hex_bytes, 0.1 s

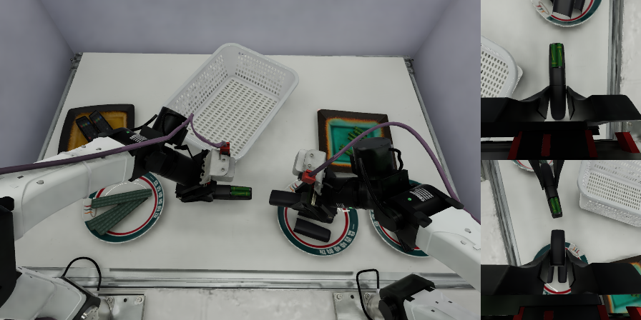R 128 586 219, -77 58 26, 28 -5 96, 32. L -63 623 254, 70 71 -4, -5 -1 -100, 35. Camera 707, 1 88 47, 100 -1 0

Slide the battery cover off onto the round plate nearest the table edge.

7F88037DA7EA7E87FAFFF8057FD7FE7FF80F80FFFF
